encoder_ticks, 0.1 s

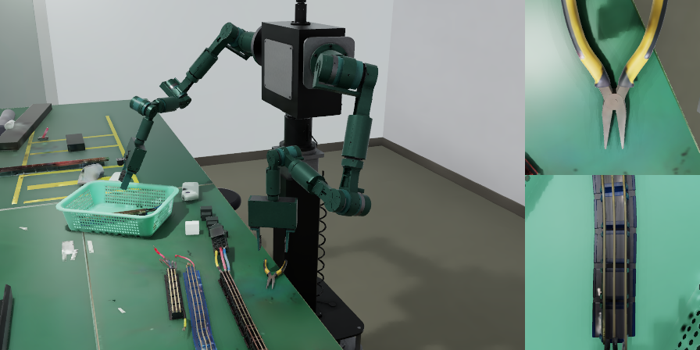R joints -59 62 55 -85 21 80 47, 577 -299 163, 43 -3 -90, -5 -100 1, 79. L joints 77 71 -26 -113 -21 100 37, 194 284 96, -1 0 -100, -87 50 1, 79. Torso joints 55. Base. Camera 795 1722 907, -34 -87 -34, -93 37 0
1378,2759,2677,1080,2284,2955,2578,79,2925,2857,1747,767,1812,3183,2471,79,55,0,0,2048

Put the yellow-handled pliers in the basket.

1378,2759,2677,1080,2284,2955,2578,80,2926,2857,1747,774,1816,3173,2471,80,55,0,0,2048
